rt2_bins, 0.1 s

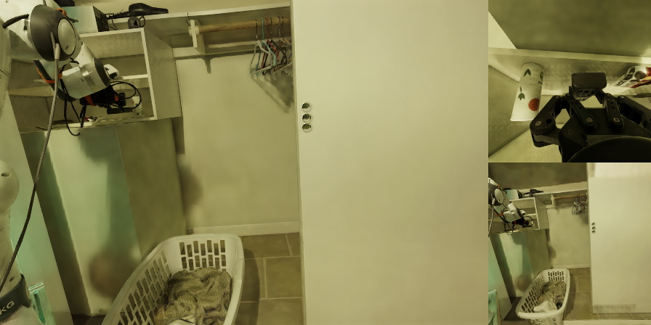R 658 -498 873, 60 -50 -63, 65 76 2, 53. Camera -591 -78 833, 70 -68 -22, -71 -70 -9

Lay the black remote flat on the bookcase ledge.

0 124 131 133 128 128 128 216
